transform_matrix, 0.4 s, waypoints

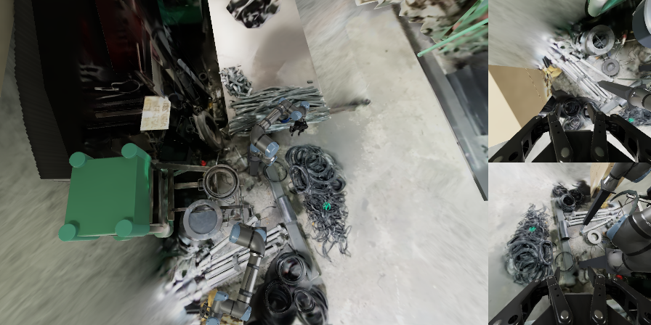R -345 -474 257, 10 47 -88, 97 13 18, 62. L 298 836 394, 0 0 -100, -34 -94 0, 60. Camera 119 366 2182, 0 -29 -96, -100 1 0
right matrix: -0.201 0.974 0.101 -0.345 0.875 0.132 0.466 -0.474 0.441 0.182 -0.879 0.257; gripper: 0.062
left matrix: 0.942 -0.337 0.001 0.298 -0.337 -0.942 -0.003 0.836 0.002 0.002 -1.000 0.394; gripper: 0.060

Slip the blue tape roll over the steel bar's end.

right matrix: -0.662 0.749 -0.009 -0.230 0.744 0.659 0.115 -0.626 0.092 0.069 -0.993 0.212; gripper: 0.052
left matrix: 0.942 -0.336 0.001 0.298 -0.336 -0.942 -0.003 0.836 0.002 0.002 -1.000 0.394
